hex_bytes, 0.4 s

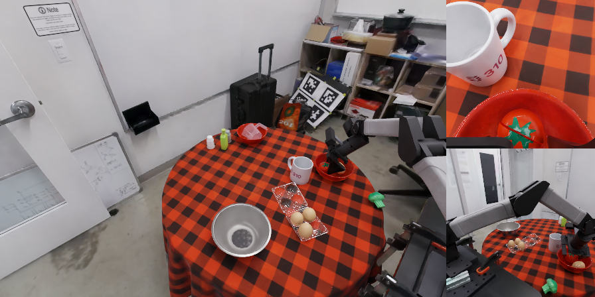R 447 709 716, -59 79 16, 30 3 95, 73. Camera 747, -3 63 78, 100 5 0

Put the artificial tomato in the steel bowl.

7ED80182D800800800035
